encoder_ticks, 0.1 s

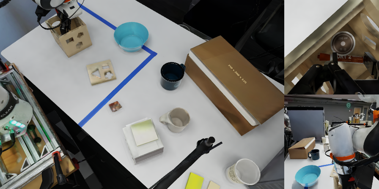R joints 10 22 20 -139 12 154 57, 380 275 75, -18 16 -97, 64 77 1, 51. Camera 219 -544 842, 28 36 -89, 79 -61 0
2162,2293,2281,471,2190,3804,2700,51

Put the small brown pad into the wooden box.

2132,2200,2294,468,2215,3700,2681,50
